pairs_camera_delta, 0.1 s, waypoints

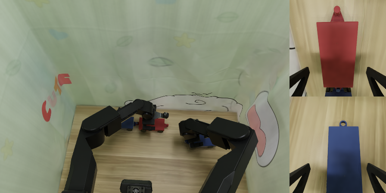R 303 218 1285, 60 34 73, 7 88 -46, 99. L 35 142 1327, 14 46 88, -7 89 -45, 98. Camera 1319, -1 -47 -88

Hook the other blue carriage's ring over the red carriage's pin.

R: position x=+5 y=+3 z=-2 rotation rx=-0.2 ry=-0.2 rz=+1.0 grip=+1 | L: position x=+3 y=+1 z=+1 rotation rx=-0.6 ry=+0.5 rz=-0.1 grip=+2
